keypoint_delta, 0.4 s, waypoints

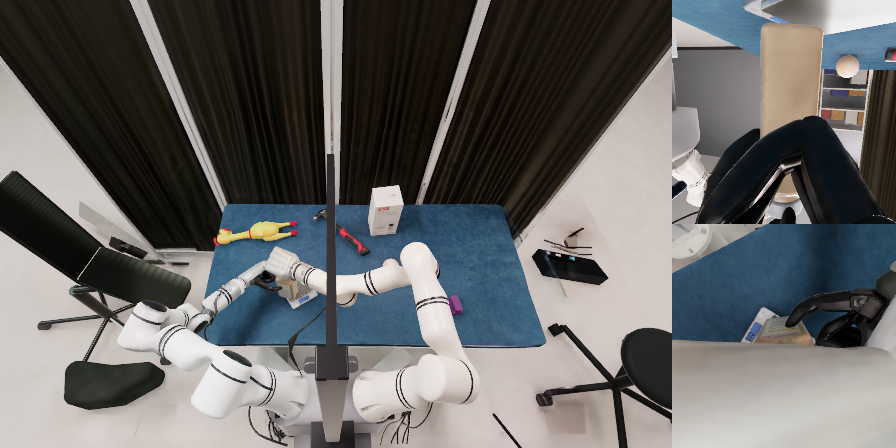R -157 1052 543, -8 99 -9, -91 -4 42, 41, tips -30 94 117, -47 128 135, -39 76 79, -52 77 65, -65 78 52. L -173 1123 547, 97 18 -19, 19 3 98, 40, tips 20 92 120, 42 125 141, 35 76 81, 48 79 68, 64 75 59. Camera 1246, 1 82 57, 100 -1 0

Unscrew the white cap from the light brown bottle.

R499495502469498520540501479t500500500i500500500 L515499536473500393477502476t500500500i500500500
